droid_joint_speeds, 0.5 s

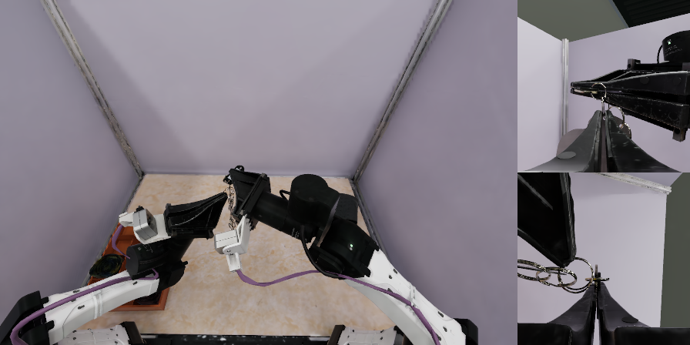R joints 54 73 98 -26 -8 -104, 247 -1 526, 47 88 -2, -18 12 98, 4. L joints -47 74 47 86 10 -15, 212 28 496, 23 -50 84, -91 -42 0, 2. Camera -68 -52 857, 70 -1 -71, 1 -100 2

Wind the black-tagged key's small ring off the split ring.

[-0.01, 0.01, 0.01, 0.01, -0.01, 0.00, 1.00, -0.01, 0.00, 0.00, 0.00, 0.00, 0.00, 1.00]
